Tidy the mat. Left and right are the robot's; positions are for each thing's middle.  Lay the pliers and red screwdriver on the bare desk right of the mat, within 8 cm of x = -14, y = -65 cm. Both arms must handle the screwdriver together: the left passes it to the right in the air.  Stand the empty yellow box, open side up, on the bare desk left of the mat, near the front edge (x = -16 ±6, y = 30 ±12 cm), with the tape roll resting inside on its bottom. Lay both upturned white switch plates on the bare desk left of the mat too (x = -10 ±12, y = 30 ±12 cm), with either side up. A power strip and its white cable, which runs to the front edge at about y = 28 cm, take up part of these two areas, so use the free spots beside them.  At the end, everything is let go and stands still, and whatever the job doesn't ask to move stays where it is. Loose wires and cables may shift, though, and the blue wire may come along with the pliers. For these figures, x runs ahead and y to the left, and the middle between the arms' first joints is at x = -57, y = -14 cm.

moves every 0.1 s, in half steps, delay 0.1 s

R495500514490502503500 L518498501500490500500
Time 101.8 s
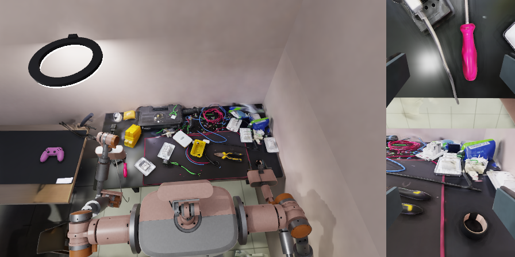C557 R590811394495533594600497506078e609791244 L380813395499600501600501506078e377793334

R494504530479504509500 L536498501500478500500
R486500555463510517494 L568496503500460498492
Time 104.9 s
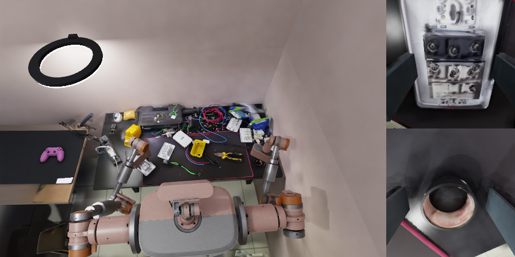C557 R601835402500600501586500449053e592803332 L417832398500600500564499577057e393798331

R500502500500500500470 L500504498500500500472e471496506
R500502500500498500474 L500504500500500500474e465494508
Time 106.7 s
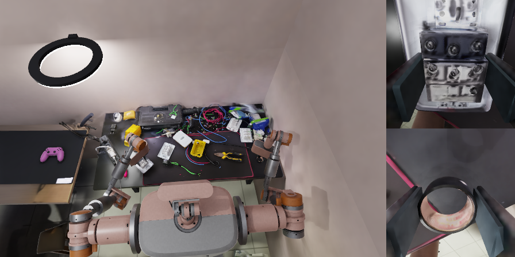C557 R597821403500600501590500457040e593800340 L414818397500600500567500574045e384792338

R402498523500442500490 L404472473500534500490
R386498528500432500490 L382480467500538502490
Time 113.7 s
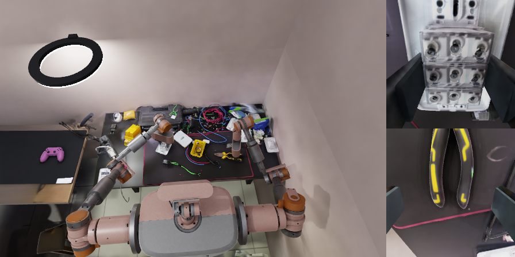C557 R564822413513599498516500599075e598788358 L445821427500600500595500469043e393763365

R512572503 L380500469500472502490
R512558499 L364500466500470500490
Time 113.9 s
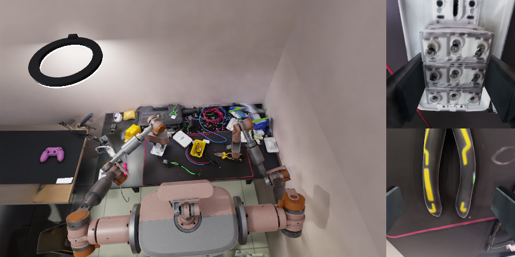C557 R565830413513599498516500599075e600790355 L430821423500600500598500482043e382768361

R508540497 L358500466500468500490
R504522498500502500490 L364504466500470500490
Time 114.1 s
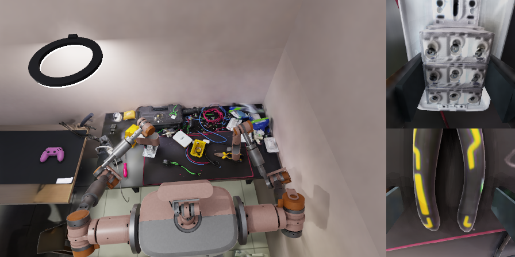C557 R565833413513599498516500599075e600791354 L419821421500600500600500491043e374770358

R502508498500502500490 L372508469500472500490
R500502500500500500472 L405536477500478500490
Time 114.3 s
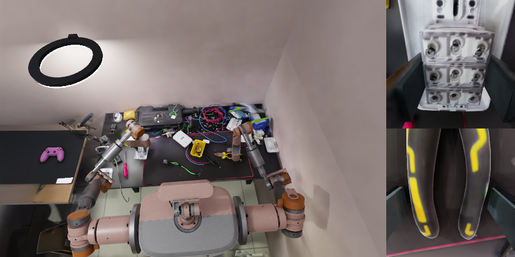C557 R566834413513599498517500599067e600791353 L406822417500600500600500501043e365773352

R500504500500500500474 L439562484500486500490
R500502500500500500484 L473560490
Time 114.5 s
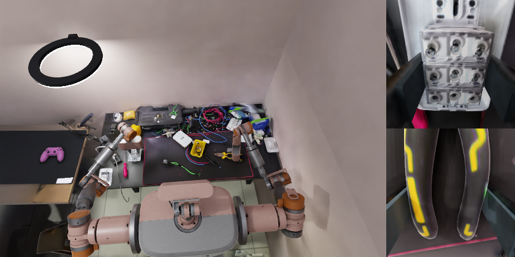C557 R566834413513599498517500599058e600791353 L400828416501600500600499506043e360775348

R500500500500500500484 L488548495e505522480
R502484500500500500484 L496524500500500500515e509516491
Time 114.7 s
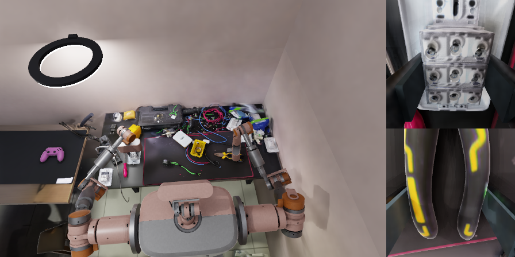C557 R566834413513599498517500599058e600791353 L398833415500600500600500507048e360778346

R504468500 L500508500500500500515
R520454497 L500502500500500500506
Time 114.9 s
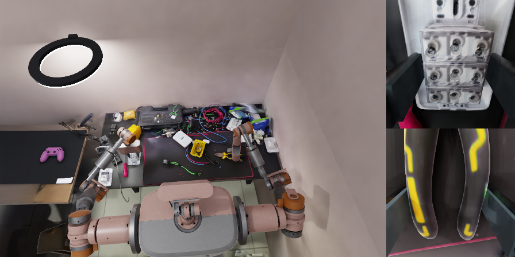C557 R566833412514599497517501599058e601791353 L398834415500600500600500508058e360778345

R534444496
R540460495
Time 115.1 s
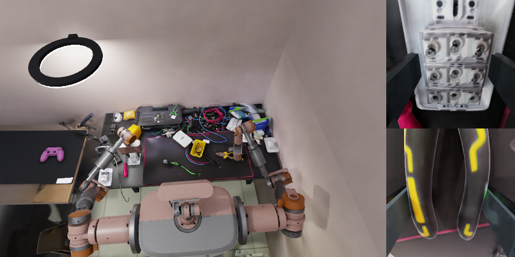C557 R570827411514599497517501599058e603790354 L398834415500600500600500508058e360778345

R538480495
R522492496
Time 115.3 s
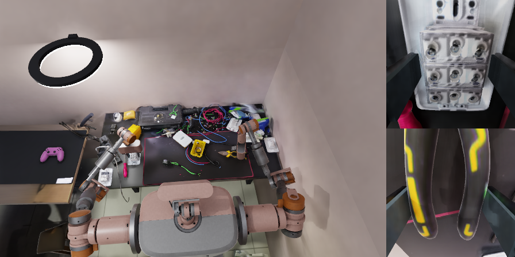C557 R574825411514599498517500599058e605789355 L398834415500600500600500508058e360778345

R506498498
hold
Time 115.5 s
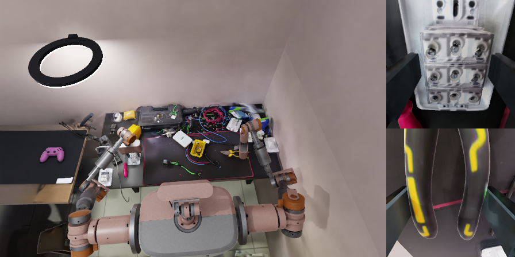C557 R575824412514599498518500598058e607789354 L398834415500600500600500508058e360778345

hold
hold
